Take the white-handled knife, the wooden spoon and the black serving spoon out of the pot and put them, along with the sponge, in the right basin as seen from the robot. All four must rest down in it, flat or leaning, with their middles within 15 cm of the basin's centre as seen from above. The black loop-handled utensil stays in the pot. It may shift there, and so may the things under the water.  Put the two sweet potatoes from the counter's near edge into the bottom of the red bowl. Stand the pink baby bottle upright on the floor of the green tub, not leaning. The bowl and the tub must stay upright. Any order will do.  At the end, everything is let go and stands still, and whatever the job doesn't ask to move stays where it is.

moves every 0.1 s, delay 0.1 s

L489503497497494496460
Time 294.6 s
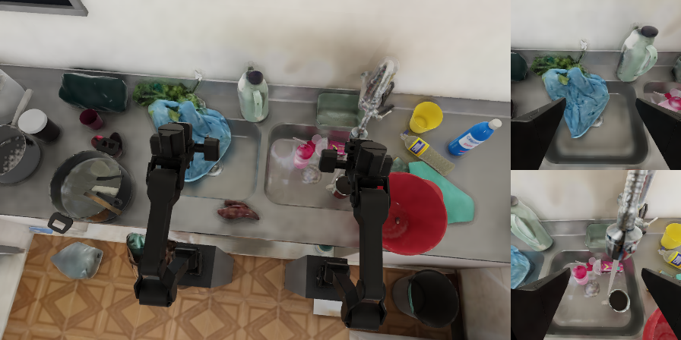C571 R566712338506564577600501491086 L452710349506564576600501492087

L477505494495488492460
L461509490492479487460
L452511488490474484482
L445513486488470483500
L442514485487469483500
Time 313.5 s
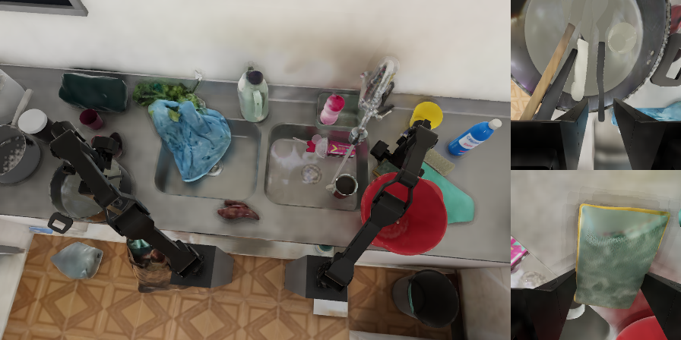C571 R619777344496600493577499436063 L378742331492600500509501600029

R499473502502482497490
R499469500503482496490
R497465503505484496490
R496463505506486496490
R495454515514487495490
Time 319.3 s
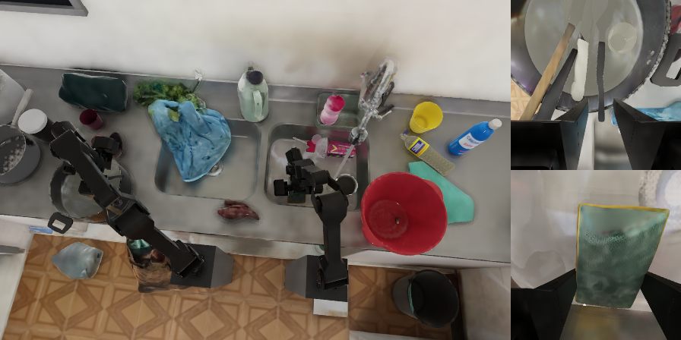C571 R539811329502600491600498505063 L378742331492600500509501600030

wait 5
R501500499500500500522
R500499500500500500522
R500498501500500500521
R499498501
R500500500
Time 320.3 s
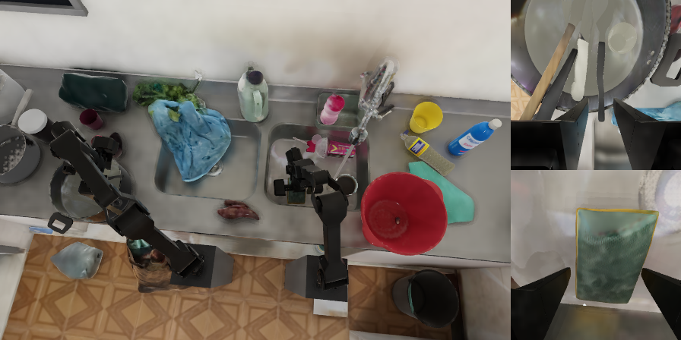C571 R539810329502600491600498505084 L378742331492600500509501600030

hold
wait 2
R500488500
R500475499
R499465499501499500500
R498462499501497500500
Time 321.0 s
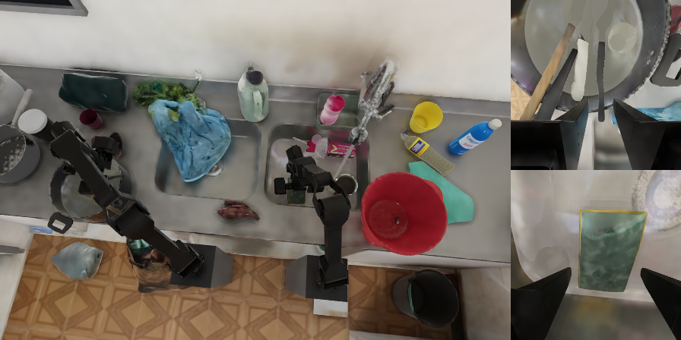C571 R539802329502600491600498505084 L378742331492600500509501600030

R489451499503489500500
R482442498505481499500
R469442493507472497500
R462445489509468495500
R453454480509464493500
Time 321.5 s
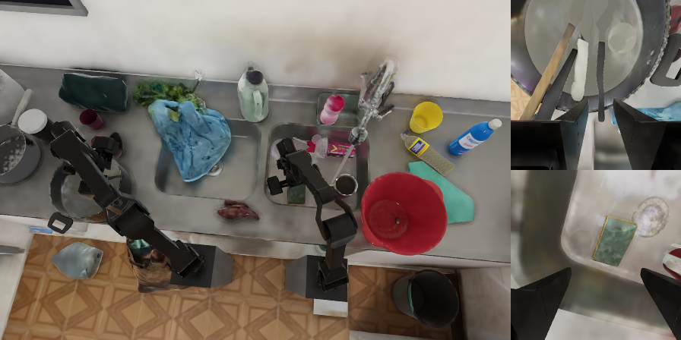C571 R528776327506600502592493540084 L378742331492600500509501600030

R450461474508464493500
R448468467507463494500
R448471465506464495500
R447476462506464495500
R447479460507464496500
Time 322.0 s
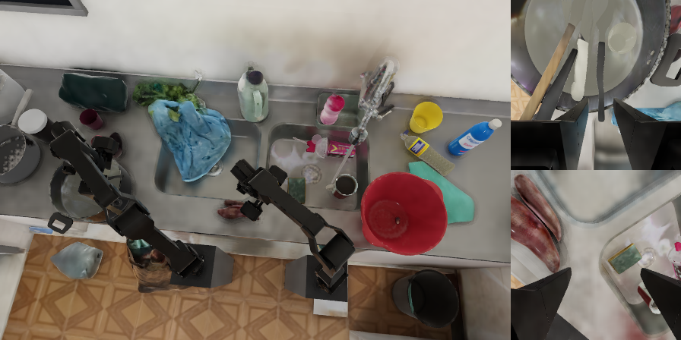C571 R503760312509598520549479585084 L377742331492600500509501600030

R448487461507465496500
R449493464506467497500
R462506477504476497500
R474515488503483498500
R489512497502492499500
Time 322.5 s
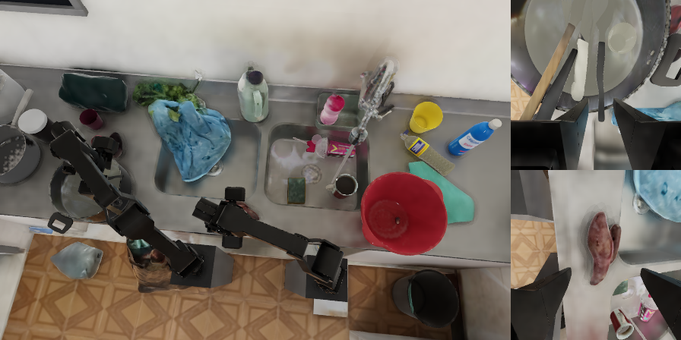C571 R482759299501595531503469595084 L377742331492600500509501600030

R496504499
hold
hold
hold
R500500500500500500474
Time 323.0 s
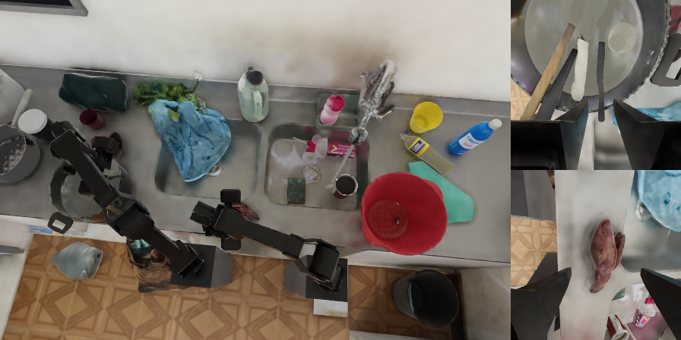C571 R481760299500595531500469595084 L378742331492600500509501600030

R500500500500500500474
R499510504500501500488
R498522507500501500509
R499526509500501500500
R499524508
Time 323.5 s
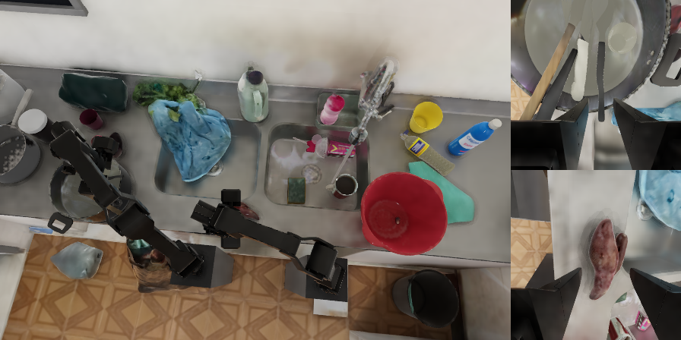C571 R481767301501595531501468595057 L378742331492600500509501600030

R499520507
R499517507
R500516506
R500516506
R501511503
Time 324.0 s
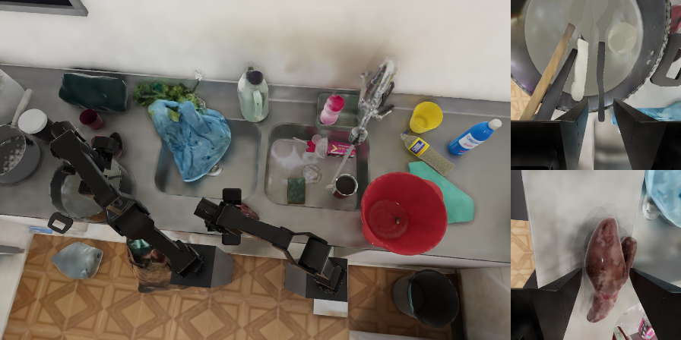C571 R481776304501595531501469595057 L378742331492600500509501600030

R501504501
hold
hold
R500500500500500500460
R500499500500500500460
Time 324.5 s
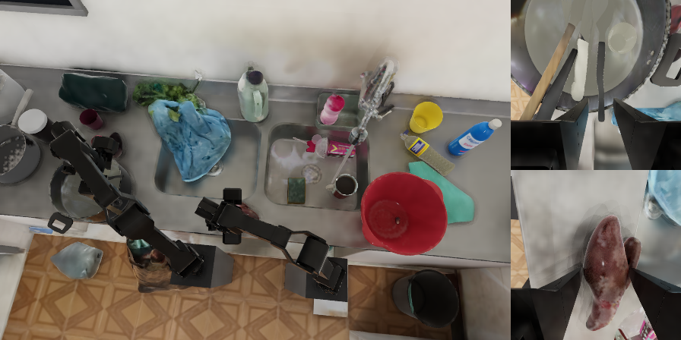C571 R481777304501595531501469595046 L378742331492600500509501600030

R501500499500500500460
R501500500500501500460
R501489500500500500460
R500479500500500500460
R508469501500499501490
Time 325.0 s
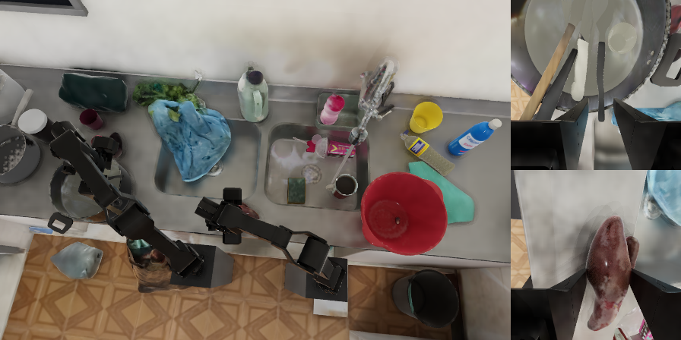C571 R481773304501595531501469595044 L378742331492600500509501600030

R515465502499498501490
R532462505498497502490
R546462506497496502490
R557466506498496502490
R560470505499496502490
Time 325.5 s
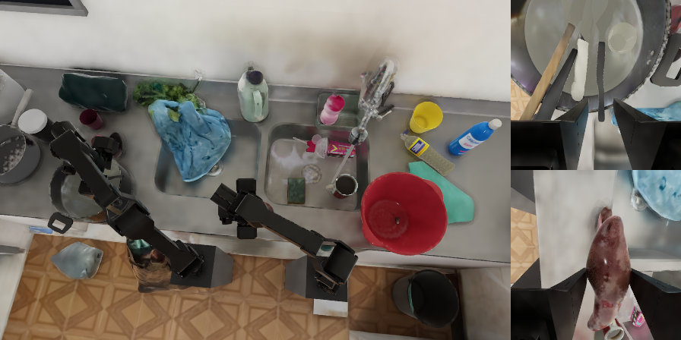C571 R499754307496596528497472596044 L378742331492600500509501600030

R563475504500497501490
R563476504501498501490
R563477502503500499490
R564477501504501499490
R565478499504503497490
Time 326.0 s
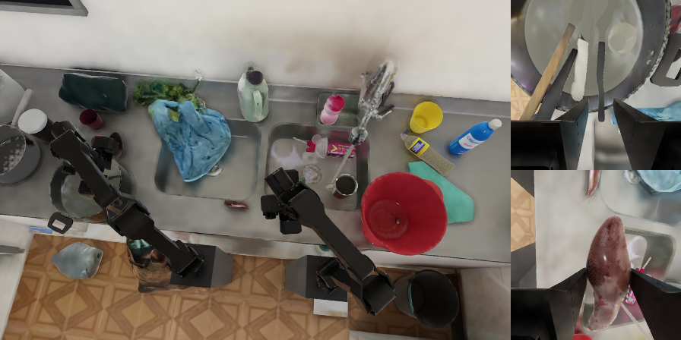C571 R530742309495595531496469595044 L378742331492600500509501600030

R565479497504504497490
R565480496503506496490
R565480496501508496490
R565482495498508497490
R566484494497508498490
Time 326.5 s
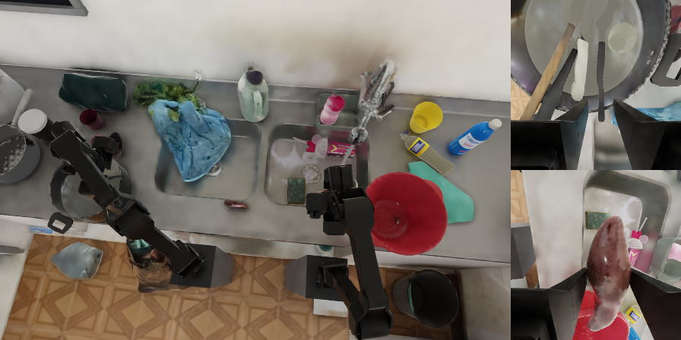C571 R563731306504594533505467594044 L378742331492600500509501600030

R566488493494508499490
R566490493493507500490
R566493492493505502490
R567496491492504503490
R562504492493502503490
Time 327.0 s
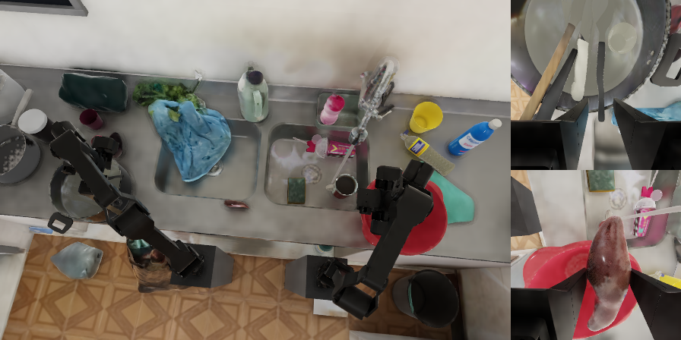C571 R597727302505598521515478596044 L378742331492600500509501600030

R557511493493501504490
R540517495495500503490
R525519497497500502490
R510513499
R504504500
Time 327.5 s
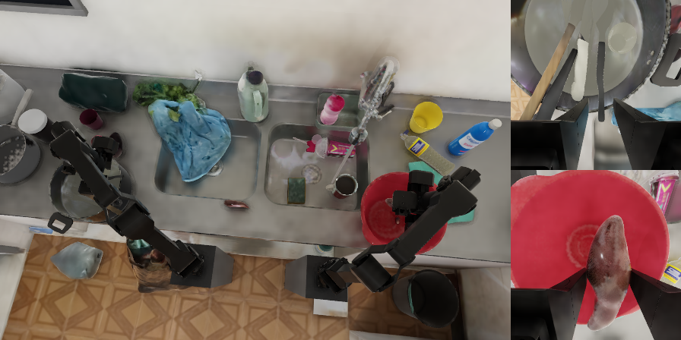C571 R615734299501599514517486598044 L378742331492600500509501600030

hold
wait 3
R499513500501500502490
R499525501501499503490
R500542503502498504490
R500552504502498505490
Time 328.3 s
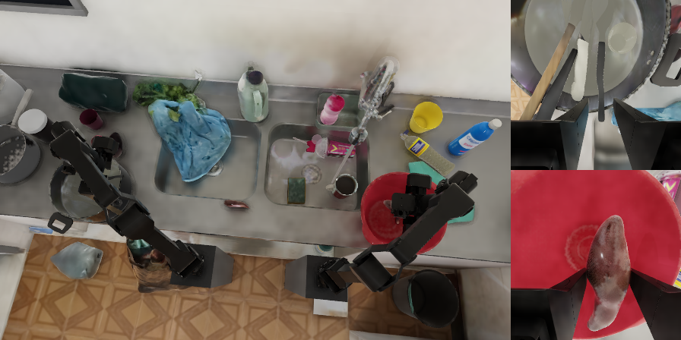C571 R614743300497599515516486598044 L378742331492600500509501600030

R499553504502498505490
R499549505502498504490
R499539505502499502490
R499533504
R499524504501500501490
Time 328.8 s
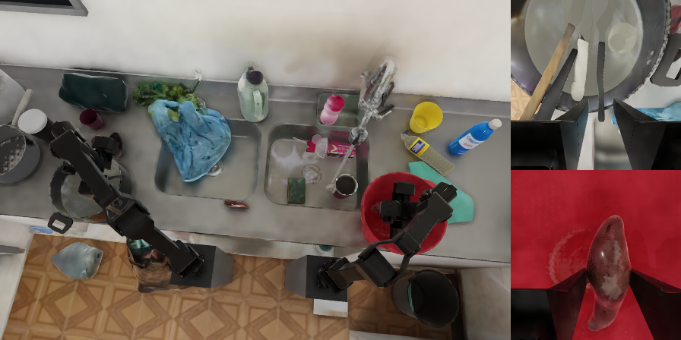C571 R613766302491598518515484598044 L378742331492600500509501600030

R499519504
R499513503
R499512502
R500507501
R500502500
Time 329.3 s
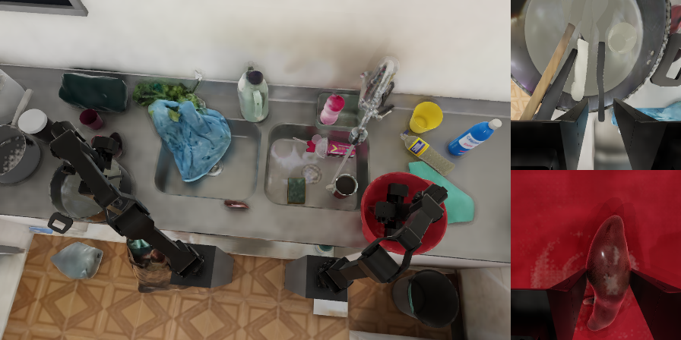C571 R613773303490598518515483597044 L378742331492600500509501600030

hold
hold
R500499500500500500515
R500500499500500500515
R500500500500500500514
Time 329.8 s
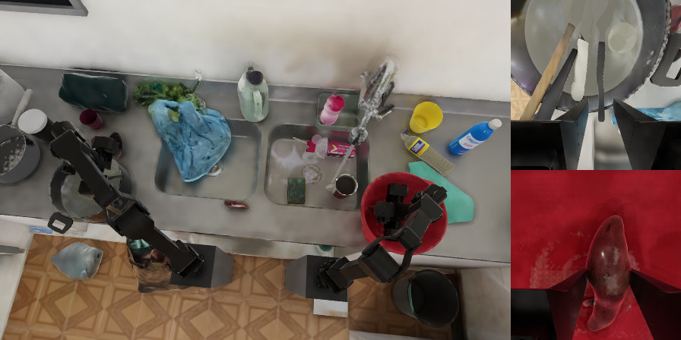C571 R613772303490598518515483597057 L378742331492600500509501600030

hold
hold
hold
hold
hold
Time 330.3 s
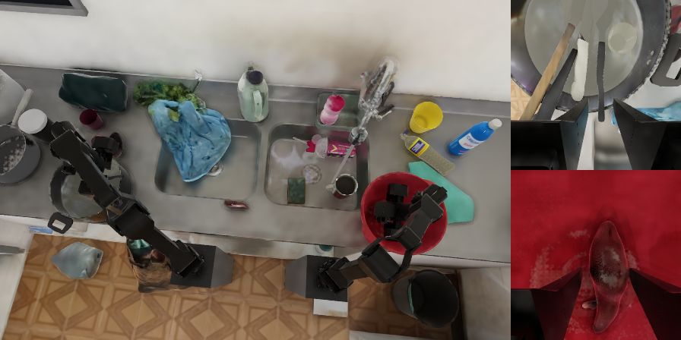C571 R613772303490598518515483597056 L378742331492600500509501600030

R501487498
R502475496
R503461495500500498500
R502455494499501497500
R499448496498502496500
